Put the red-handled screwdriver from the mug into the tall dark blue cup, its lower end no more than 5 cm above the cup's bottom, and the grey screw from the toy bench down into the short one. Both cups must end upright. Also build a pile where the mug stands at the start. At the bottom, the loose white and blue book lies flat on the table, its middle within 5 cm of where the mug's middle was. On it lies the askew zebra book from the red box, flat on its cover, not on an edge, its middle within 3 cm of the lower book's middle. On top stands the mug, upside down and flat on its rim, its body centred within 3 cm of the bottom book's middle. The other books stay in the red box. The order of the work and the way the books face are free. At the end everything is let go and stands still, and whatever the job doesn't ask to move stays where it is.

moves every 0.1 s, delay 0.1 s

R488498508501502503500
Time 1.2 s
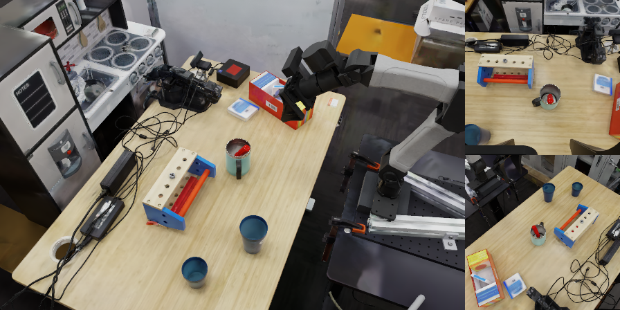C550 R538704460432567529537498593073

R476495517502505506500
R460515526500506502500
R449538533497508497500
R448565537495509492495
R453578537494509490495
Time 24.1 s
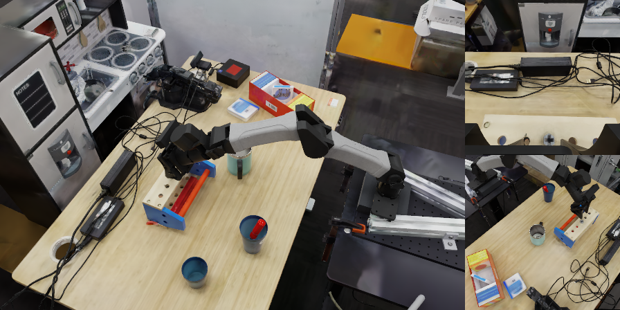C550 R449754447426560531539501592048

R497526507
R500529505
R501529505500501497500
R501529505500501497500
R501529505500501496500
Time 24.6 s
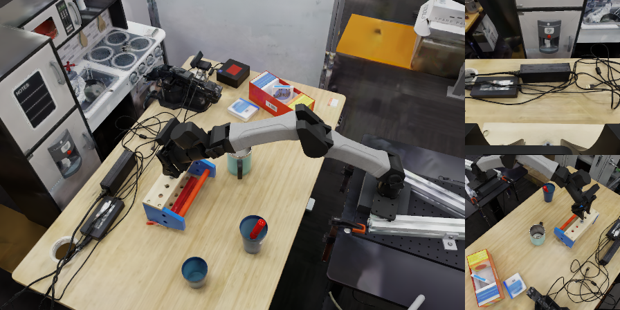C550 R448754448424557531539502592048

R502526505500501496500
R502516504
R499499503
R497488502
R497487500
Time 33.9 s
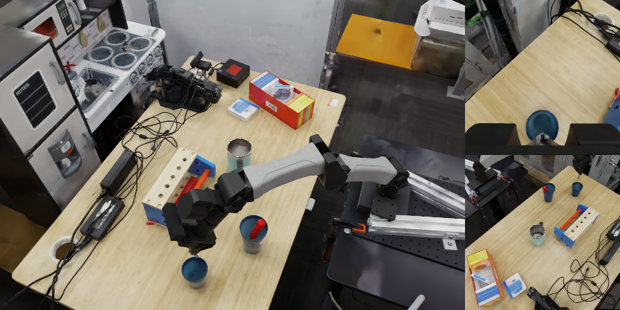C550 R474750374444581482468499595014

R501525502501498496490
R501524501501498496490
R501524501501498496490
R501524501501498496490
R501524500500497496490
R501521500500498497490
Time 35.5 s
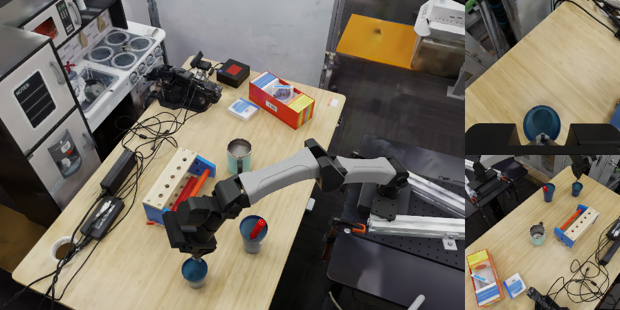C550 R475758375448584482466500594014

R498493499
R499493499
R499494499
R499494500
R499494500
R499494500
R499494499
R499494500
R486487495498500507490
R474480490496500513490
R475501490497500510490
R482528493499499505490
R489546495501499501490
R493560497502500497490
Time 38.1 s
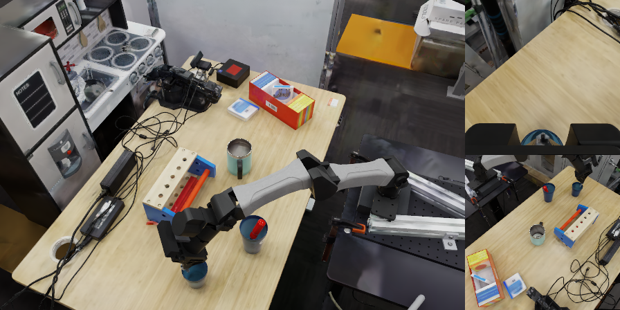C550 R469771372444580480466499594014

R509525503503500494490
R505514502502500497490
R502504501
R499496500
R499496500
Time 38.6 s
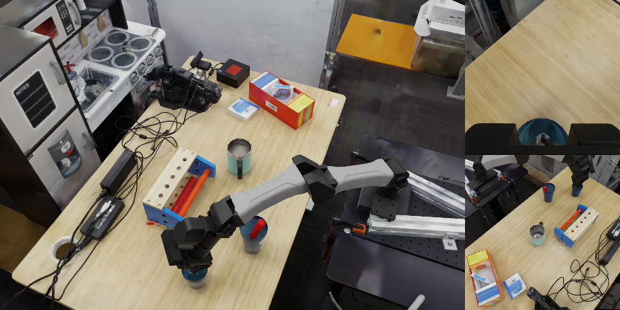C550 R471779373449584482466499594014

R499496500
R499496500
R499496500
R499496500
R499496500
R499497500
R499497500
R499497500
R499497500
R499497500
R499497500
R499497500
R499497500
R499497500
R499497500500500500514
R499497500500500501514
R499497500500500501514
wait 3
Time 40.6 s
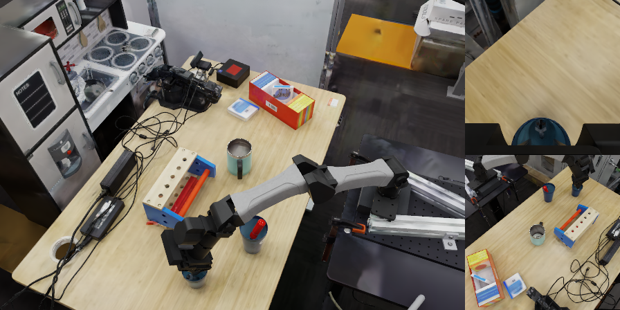C550 R471778374449584482466499594029

R499498500
R497496499
R496493498
R494492498
R495492498
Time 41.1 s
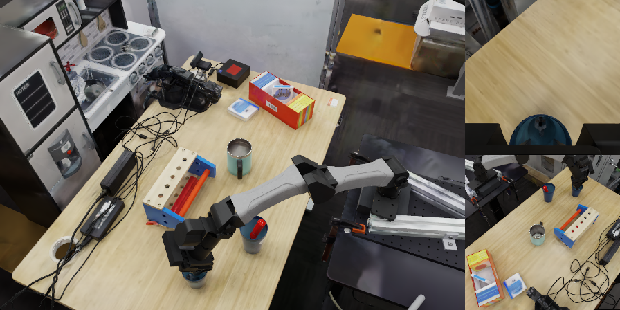C550 R472779374449585483466499594029

R496494499
R498497499
R499498499
hold
hold
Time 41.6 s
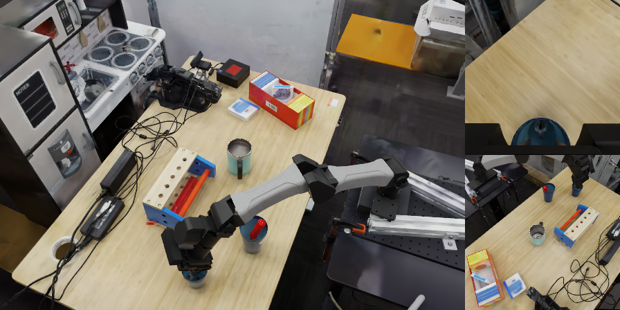C550 R471778374448584482466499594029

hold
R497488505500502501500
R495476509500504502500
R499470510500505501500
R505467511500505499500
R510462515500509497500
R514464519499513495500
R518477534498524492500
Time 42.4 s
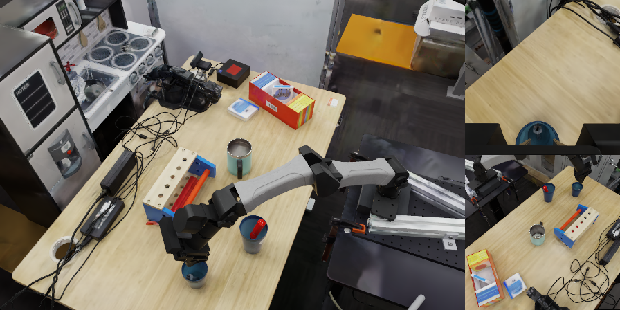C550 R468760375441579483470498595029

R519490547497534489500
R519509565497545488500
R518521576497552489500
R524531583497556490504
R527531582498558493500
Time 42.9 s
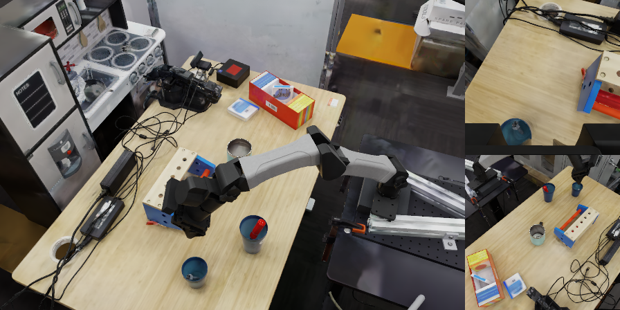C550 R471755397443582509518502598029

R528528580499559497511
R526523577500559502508
R530521577502558506513
R534522579504558508508
R537523579507556511513
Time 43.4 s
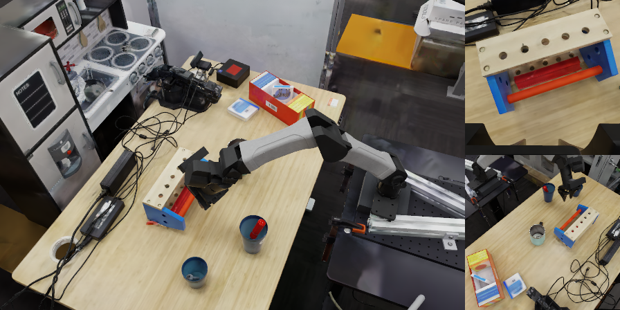C550 R483763427464582545577499564049

R538524578509554513507
R542525572511548512508
R543525565511543511500
R536520548510532509500
R527516534508523507500
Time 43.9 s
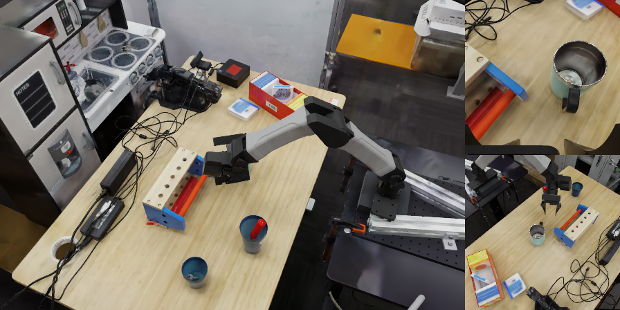C550 R500772455490572569599502513057

R516520513503512503500
R509527499499505499500
R506525494498502498500
R508525495498502497500
R509525496498502496500
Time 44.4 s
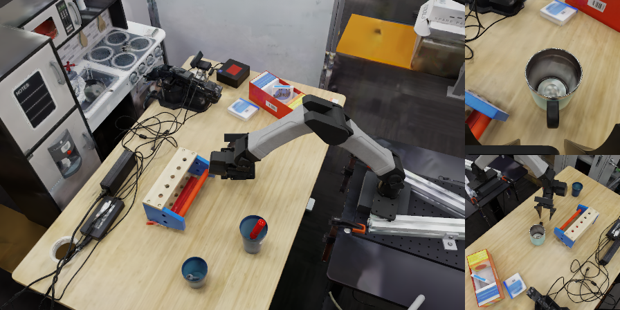C550 R502774458494569572600505505057

R509524497498502496500
R509525497498502496500
R509525497498502496500
R509524497498501496500
R508520497499501496500
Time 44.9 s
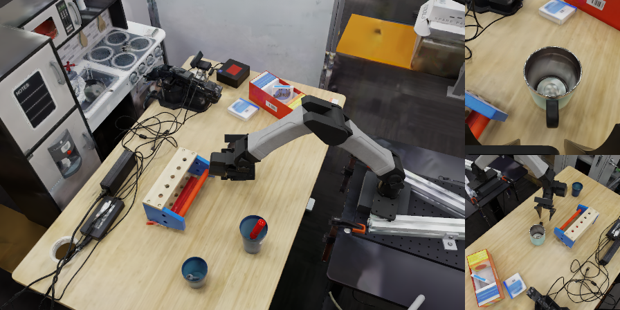C550 R503777458495569572600503503057

R505512497
R502505497
R501501497
R501500498
hold
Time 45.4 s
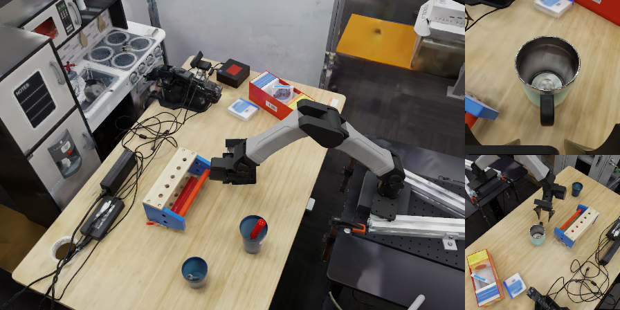C550 R504780458497570571600502502057

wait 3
R499500504501499500500
R497501509502499500500
R499504517504500500500
R500507525505500499500
R504510529506501498500
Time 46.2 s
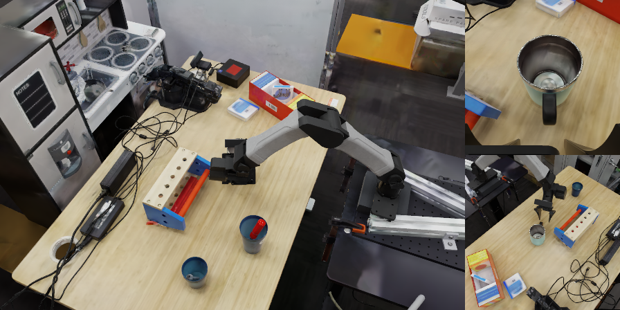C550 R503780458495570571600503503057

R507511533507502497500
R507508528507501497500
R504504520506500498500
R502500514505499499500
R500499511504499499500
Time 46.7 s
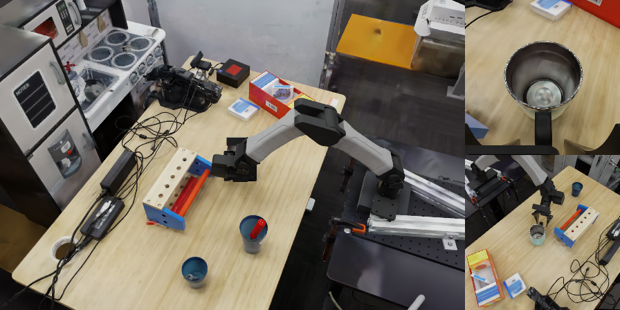C550 R505784464498568573600502501057

R501498511504500499500
R501498511504500499500
R501498511504500499500
R501498510504500499500
R501499507
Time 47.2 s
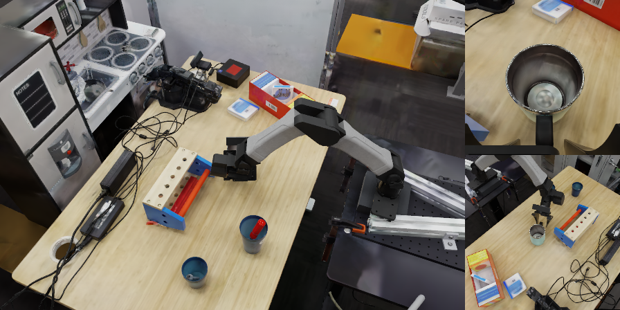C550 R505783466498566575600501502057

R501500503
hold
hold
hold
hold
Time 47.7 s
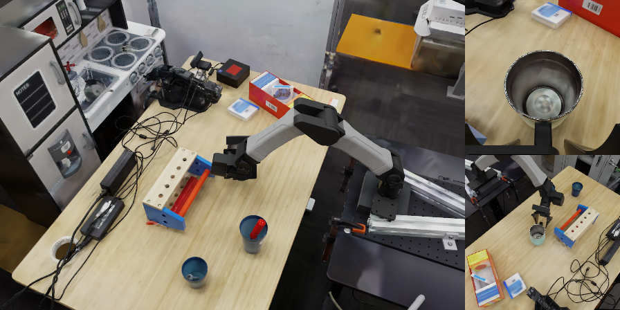C550 R505783468498565576600500502057

hold
R500500499499500500460
R500500499499500500460
R500500499499500500460
R500500499499500500476
R500500499499500500485
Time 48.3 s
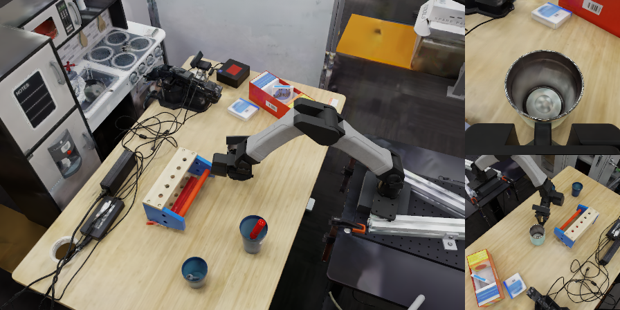C550 R505783468498565576600500502015

R500500499499500500485
R500500499499500500485
R492488498498500503490
R483476497497500507490
R486470494495499505490
R490463492494498503490
R498450490487497500490
R505437489481496498490
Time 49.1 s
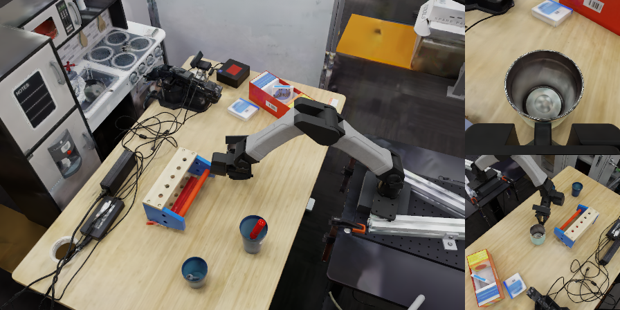C550 R506783466499569573600498503015

R516425493470496498490
R523417499464498498490
R530420501458499499490
R535428498455499500490
R538450487450499499490
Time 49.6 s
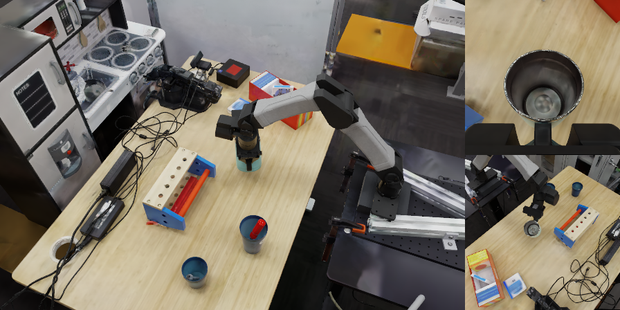C550 R516764467505594535600494502015

R539467477446499498490
R529470474445501503490
R520470476445503508490
R512478484448507511490
R507482491451510513490
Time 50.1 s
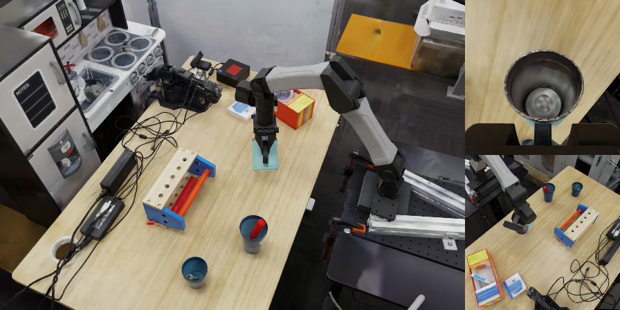C550 R528758467503596473600496496015

R501493499460511513490
R496501504468511514490
R497505497477508510490
R499507489483505506490
R497504488489502505490
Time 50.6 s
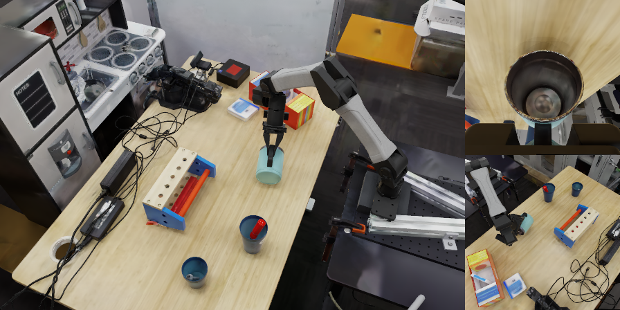C550 R532766470490580441598499483015

R496504489491501504490
R495502492493501504490
R495500494495501504490
R497500496498500502490
R500501498500499500490
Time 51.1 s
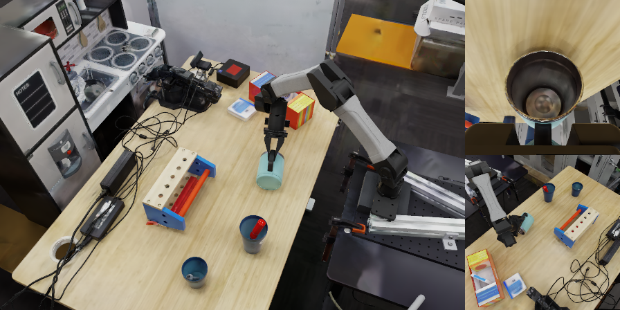C550 R532769468489577437598499482015

R500501498
R500501498
R500501498
R500501498
R500501498
R500501498
R500501498
R500501498
R500501498
R500501498
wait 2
R500501499500500500540
R500501500500500500540
R500500501500501500540
R499500503500501501521
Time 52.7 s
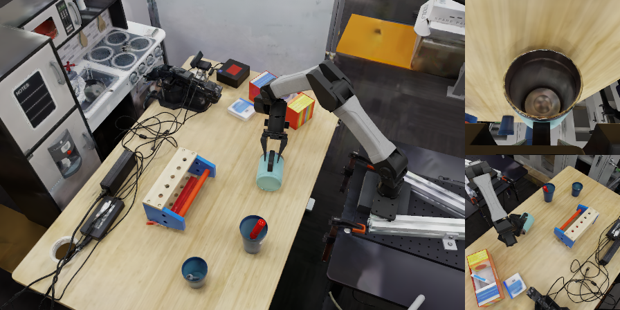C550 R532769466490576436599499483059

R499499503
R499499503
R499499503
R499499502
R497493503503500501500
R495487503505500501500
R493492513516501499500
R492497524528503496500
R492491525541505494500
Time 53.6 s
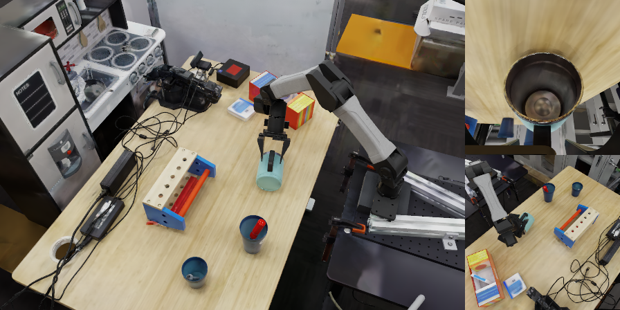C550 R533772468492581442599498483060

R490482525551506494500
R489475523557507495500
R487475524561508496500
R489479523562510496500
R492481523562512496500
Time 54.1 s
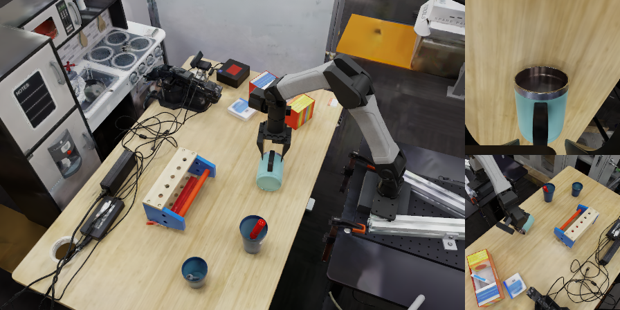C550 R533767467501600497599498484060

R496490520560511494500
R499495519559510494500
R498496515555507496496
R497495511551504498500
R498497510539503499494
